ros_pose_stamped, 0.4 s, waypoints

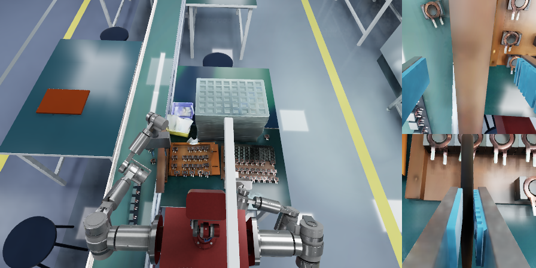R 386 -169 58, 52 3 -85, 2 -100 -2, 8. L 482 259 162, -14 -2 -99, 10 -99 0, 67. Camera -107 18 1342, 53 1 -85, 3 -100 1
right_pose: {position: {x: 0.3858, y: -0.1694, z: 0.0578}, orientation: {x: -0.962, y: -0.005, z: -0.271, w: 0.013}}
right_gripper: {position: 0.0081}
left_pose: {position: {x: 0.4824, y: 0.2586, z: 0.1623}, orientation: {x: 0.996, y: 0.051, z: -0.069, w: 0.004}}
left_gripper: {position: 0.0667}

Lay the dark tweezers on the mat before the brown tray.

right_pose: {position: {x: 0.3129, y: -0.2144, z: 0.0540}, orientation: {x: -0.961, y: -0.062, z: -0.269, w: 0.018}}
right_gripper: {position: 0.0000}
left_pose: {position: {x: 0.4825, y: 0.2586, z: 0.1624}, orientation: {x: 0.996, y: 0.050, z: -0.068, w: 0.004}}
left_gripper: {position: 0.0652}
